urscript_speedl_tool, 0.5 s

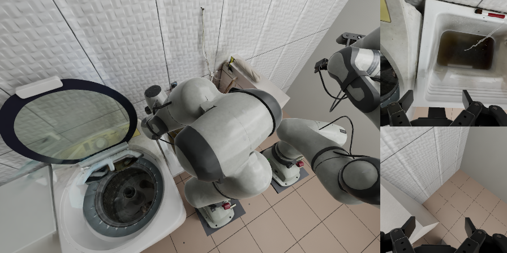R 663 559 634, 17 87 46, 95 -1 -32, 88. L -122 825 469, 7 99 9, 81 -11 57, 88. Camera 1059, 0 86 51, 100 0 0

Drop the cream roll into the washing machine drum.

speedl(in_tool([0.000, 0.000, 0.000, 0.00, 0.00, 0.00]), a=5) # right
rq_move(0) # right
speedl(in_tool([0.010, 0.277, -0.082, 0.04, -0.22, 0.06]), a=5) # left
rq_move(0) # left
